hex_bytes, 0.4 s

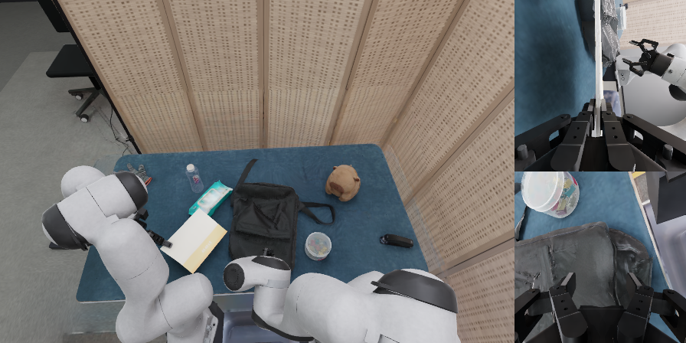R 30 1043 288, 32 89 33, -24 41 -88, 62. L -369 1035 369, 89 33 -33, 28 -94 -18, 6. Camera 1145, -1 82 57, 100 2 0

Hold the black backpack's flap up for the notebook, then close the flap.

8067F57FD80A7FB8044467FC8067FF800800800FF5
